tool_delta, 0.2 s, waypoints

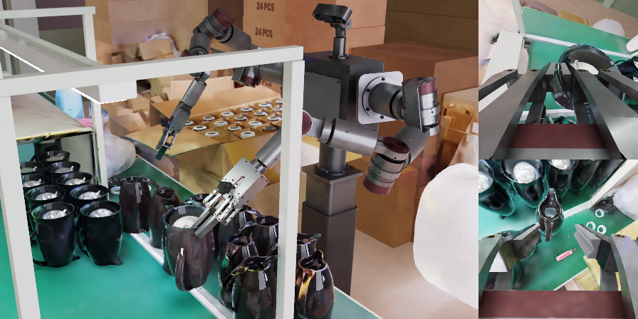R -289 653 1864, -51 85 8, -10 -16 98, 56. L -95 612 1190, -68 70 -22, -52 -26 82, 9. Camera 936, 0 34 94, 100 0 0

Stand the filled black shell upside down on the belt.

R486508519492497504501 L464476539500499499491
